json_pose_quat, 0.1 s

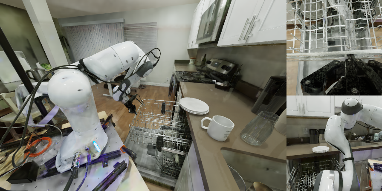R 417 247 -199, 38 -49 -79, -80 -61 -1, 1. Camera 27 -416 404, 52 72 -45, 81 -59 0
{"arm": {"position": [0.417, 0.247, -0.199], "rotation": [0.142, 0.846, -0.421, 0.293], "gripper": 0.001}}

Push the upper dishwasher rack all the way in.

{"arm": {"position": [0.458, 0.200, -0.203], "rotation": [0.147, 0.847, -0.408, 0.308], "gripper": 0.000}}
